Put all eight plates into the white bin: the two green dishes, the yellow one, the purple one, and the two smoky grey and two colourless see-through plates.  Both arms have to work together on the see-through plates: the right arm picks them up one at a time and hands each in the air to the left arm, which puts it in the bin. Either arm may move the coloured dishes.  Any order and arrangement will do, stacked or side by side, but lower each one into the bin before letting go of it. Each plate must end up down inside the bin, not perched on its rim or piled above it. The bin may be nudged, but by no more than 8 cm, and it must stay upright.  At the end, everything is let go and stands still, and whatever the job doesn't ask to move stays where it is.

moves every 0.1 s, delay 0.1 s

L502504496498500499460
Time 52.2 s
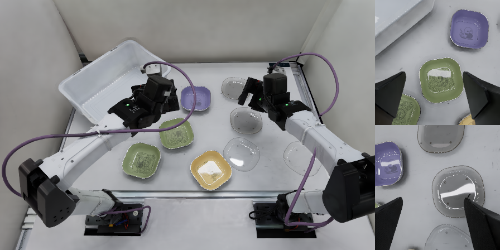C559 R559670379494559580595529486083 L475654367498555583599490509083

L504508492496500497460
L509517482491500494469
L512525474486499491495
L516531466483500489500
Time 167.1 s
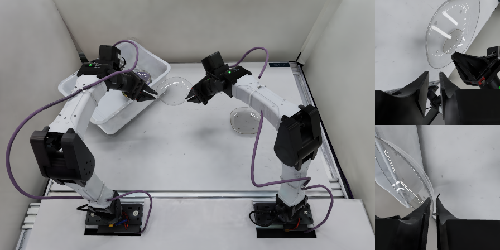C559 R498668381455579541557561445003 L467657377550576541557435550017

R496490511504503502498
R497490510504503502498
R497490510504502503498
R496490511505502503498
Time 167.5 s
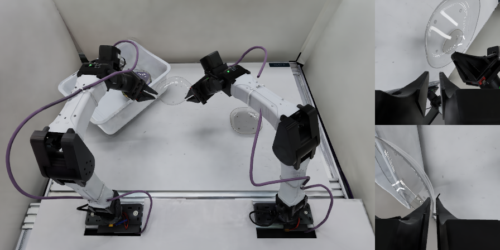C559 R498668382455579541556561444003 L467657377550576541557435549017

R496491510504502503498
R497492509504501502498
R497494507503501502498
R498496505
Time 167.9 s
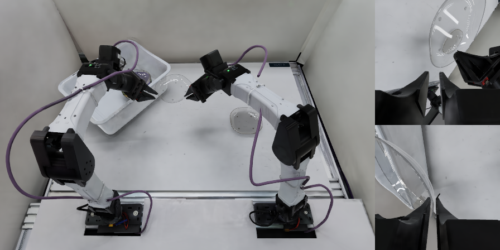C559 R497666383455578544555563445003 L467657377550576541557435549017

R500499502
R500500501
hold
hold
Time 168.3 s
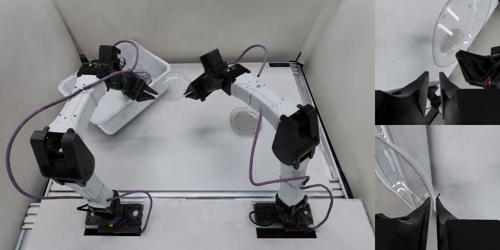C559 R496665384454576545554564446003 L467657377550576541557435549017

hold
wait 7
L505505504501498500527
L510510508501497499527
L510511508501497499519
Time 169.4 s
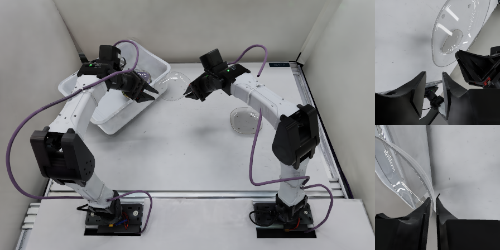C559 R496665384454576545554564446003 L468657378551575542557434549034

L508517508499497500500
L504521508498497501500
L504523508498497501500
L504526506497498501500
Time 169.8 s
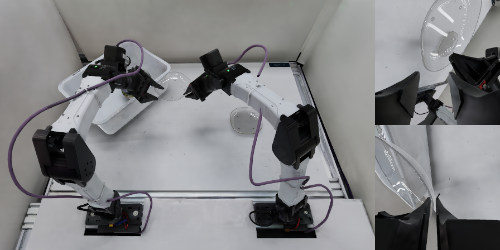C559 R496665384454576545554564446003 L472657380551573545556432547043

L503527506496498501500
L502525506496498501500
L501523505496498501500
L501524503496499501500
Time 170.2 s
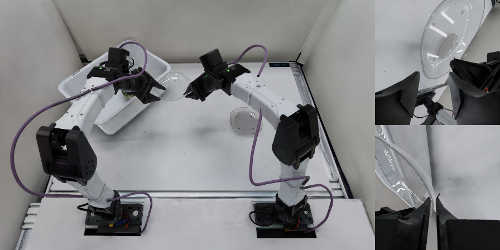C559 R496665384454576545554564446003 L473660382551573546555432548043

L500524502496499501500
L500523501496499501500
L499520500496499501500
L499518500496499501500
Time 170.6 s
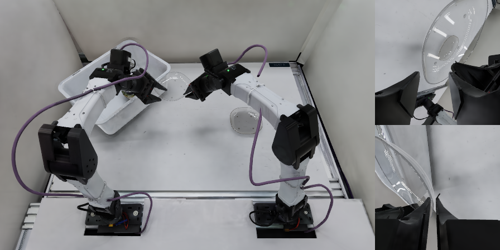C559 R496665384454576545554564446003 L474662382551573546555432548043

L499517499496499502500
L498517499496499502500
L498517499496499502500
L498516499496499501500
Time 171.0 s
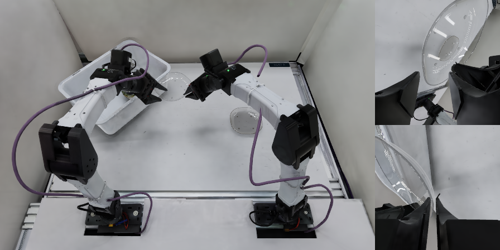C559 R496666384454577545554564446003 L474663383551573545555432548043

L498511499
L499504500
hold
L499497501
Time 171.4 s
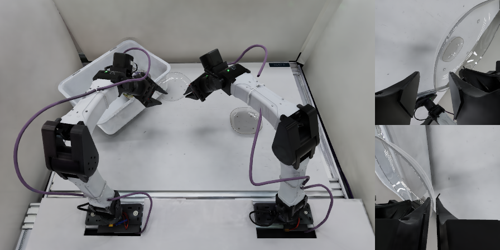C559 R496666384454577545554564445003 L473667382550575543556434551043

L499497500
L499498500
L500498500
L500498500
L500498500
L500498500
L500498500
L500498500
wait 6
L500498500501500500460
L500498500501500500460
L500498500501500500470
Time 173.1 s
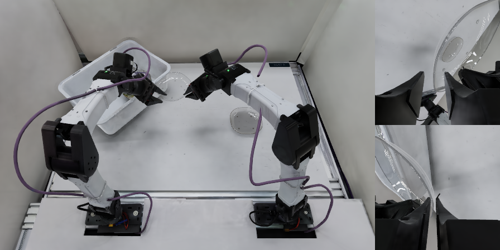C559 R496666384454577545554564445003 L473667382550575543555434551017

hold
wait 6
R500500500500500500536
R500500500500500500536
R500500500500500500529
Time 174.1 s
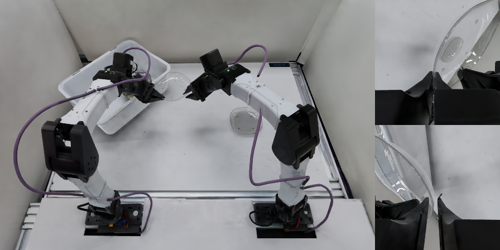C559 R496666384454577545554564445022 L473667382549575544555434551003

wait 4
R504495497
R507490493
R517483486500502500500 L498500502499499500498
R526476478500503500500 L495500504
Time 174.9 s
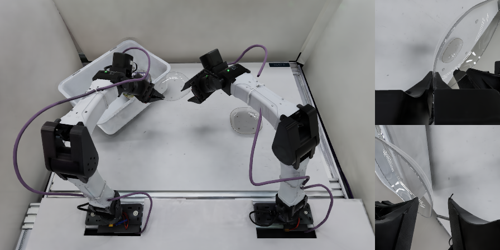C559 R496666384454577545554564445038 L473667382549575544556434551003

R537480473500507500500 L485499512499494500498
R545483475501511500500 L476499520499490500498
R549496480500514500500 L466498528499486499498
R548507487501516500500 L461497535499484500498
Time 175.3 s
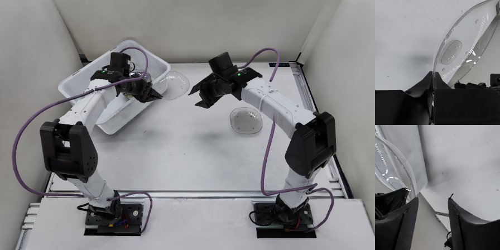C559 R505663376457578545552562442038 L470667384547575546553434553003

R545515491501516500500 L461498539499483500498
R543516493502516500500 L461501539498483500498
R542513495503516501500 L461505537497483500498
R542511496504516501500 L460506537497483500498
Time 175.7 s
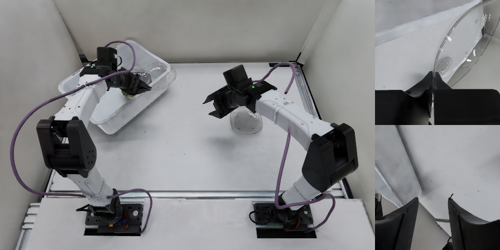C559 R519671371465581547545559433038 L458665393540574554544433560003

R542511496505516501500 L460508537497482501498
R542513496504516500500 L460510536497482501498
R541515495504516500500 L460516535497482502498
R542516495504516500500 L460520535497482503498
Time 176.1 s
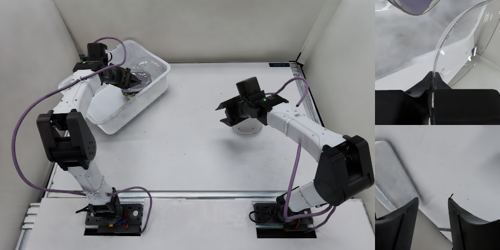C559 R531678367472581551536558427038 L447666402531575558534434567003

R542517494504516500500 L462526534496482504498
R542517494504515500500 L464529533496482504498
R542517495504515500500 L471525528497485504498
R542518494504515500500 L477521522498487503498
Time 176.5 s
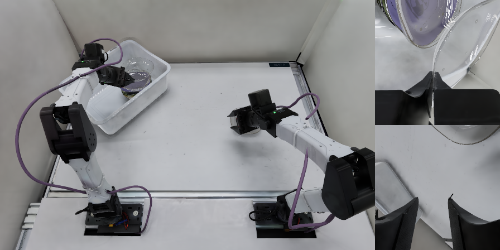C559 R543685364479582554526558422038 L438673409520579558525438575003

R541519494503515499500 L484512517500491503498
R538517494503514499500 L489505514501494502498
R529511497504511499500 L491504512501496501498
R525509498504510499500 L492505510500497501498
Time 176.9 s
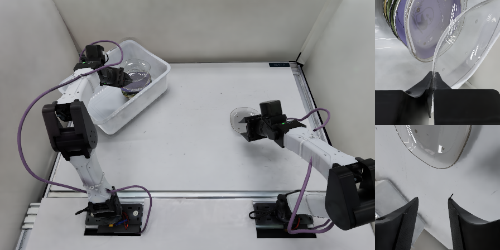C559 R554692361487582555516557419038 L435676412515579559521439577003

R522507498504509499500 L493505509500497501498
R521507498503508499500 L493505509500497501498
R520507497502507499500 L493505508
R517506498502506499500 L495503506
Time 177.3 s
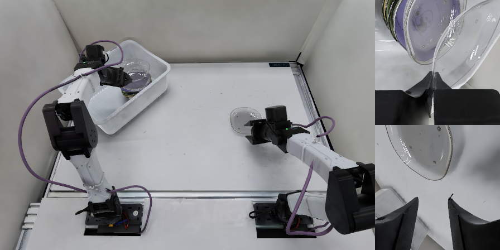C559 R559696360490582557511558419038 L434677413514579559520439577003

R513504498502505499500 L497500503
R512503498502505499500 L499498501
R512503497502505499500 L501497500
R513503497502505499500 L501498500
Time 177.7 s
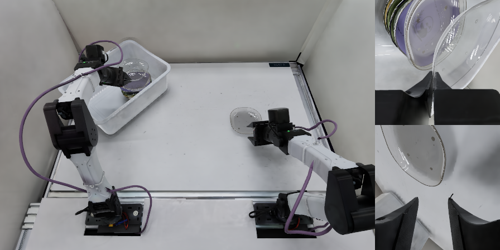C559 R562697359492582557508558419038 L433678414512580559519439577003

R514504496502505499500
R511503497502504499500
R509501498502504498500
R506500499502503498500
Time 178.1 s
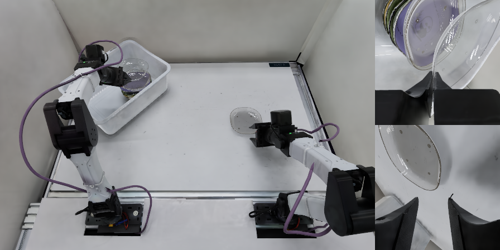C559 R564699359494582558506558419038 L433678414512579559519439577003

R506499499502503498500
R505500499502502499500
R505500499
R504500499
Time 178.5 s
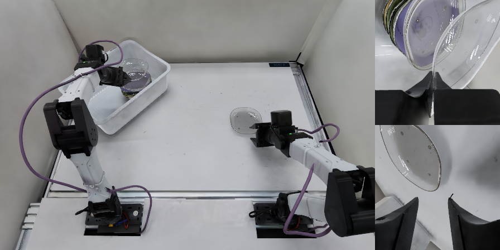C559 R565699359495581558506559419038 L433678414512579559519439577003

R504500500
R503500500
R502501500
hold
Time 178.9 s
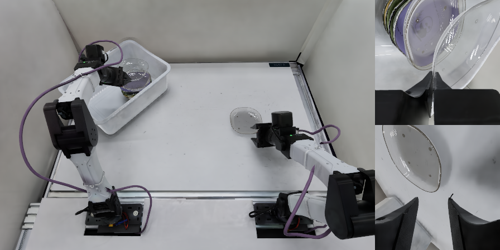C559 R566698358496580559505560420038 L433678414512579559519439577003

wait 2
R500507505 L500508500499501499498
R500514511502500501500 L500517501498503499498
R500520515 L500523501497503499498
R499522515 L500527502496503499498
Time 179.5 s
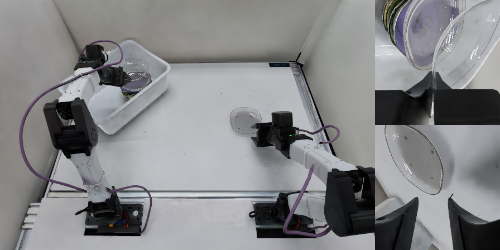C559 R566700360496580560505560420038 L433678414512579559519439577003

R498516515 L500528500495503499498
R497510515503499501500 L501524499496503499498
R497508513 L501519499497503498498
R497508510 L501516499497503498498
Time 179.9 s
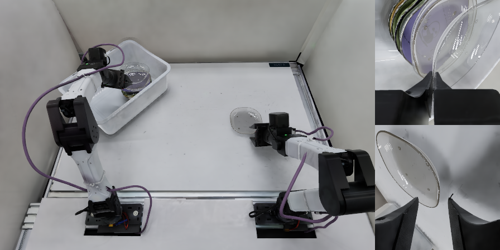C559 R567706364497579561504561421038 L433683415513581557519442579003

R497508507 L501516499497503498498
R497508506 L501515499498503499498
R497509506 L501512499498503499498
R497509506 L501508499
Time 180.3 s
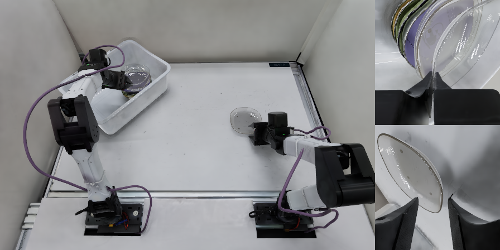C559 R566707366497578562504562422038 L433685415513582555519443580003

R497507505 L501508499
R497504504 L501508499
R498502503 L501508499
R498502502 L501507499
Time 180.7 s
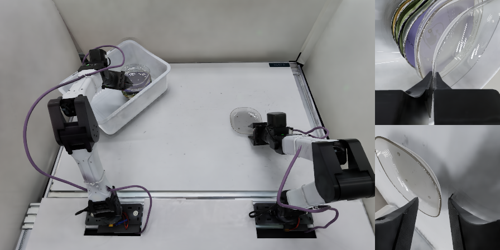C559 R566709366497579562504562421038 L433686415514582555519443580003

R497502502 L501505499
R498502501 L501502500
R498500502
R498498502
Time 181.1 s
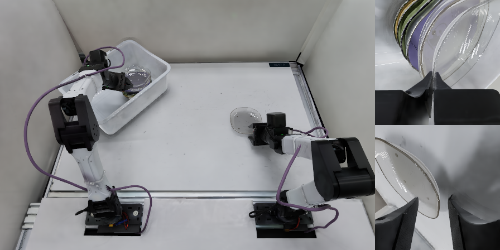C559 R566710366497579561504561421038 L433688414515583554520444580003

R498498502
R498498502
R498498502
R499498502
